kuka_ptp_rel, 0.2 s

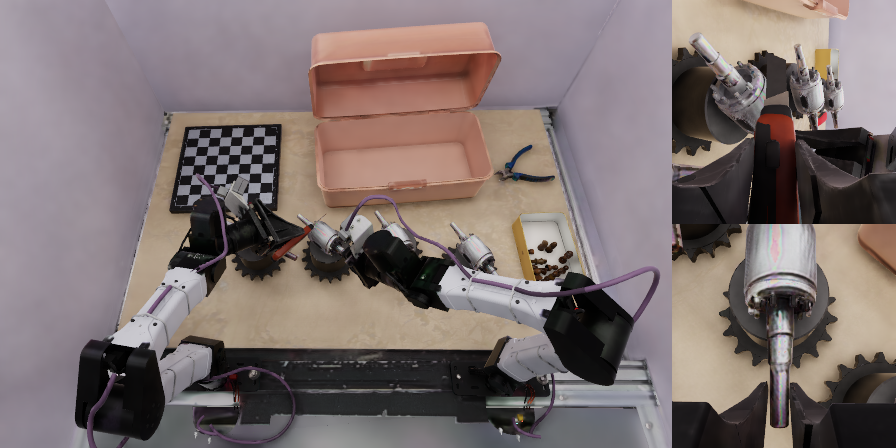R joints 57 81 43 0 8 3, 225 -1 97, 54 57 -62, 75 -67 3, 16. L joints -9 62 30 2 38 -53, 269 132 161, 57 -72 -39, 0 -47 88, 31. Camera -145 12 977, 47 3 -88, 2 -100 -3

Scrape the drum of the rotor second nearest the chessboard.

R: GRIP(0.0)
L: PTP_REL {A1 -1.13, A2 0.95, A3 0.14, A4 0.03, A5 0.16, A6 0.18}
L: GRIP(0.0)
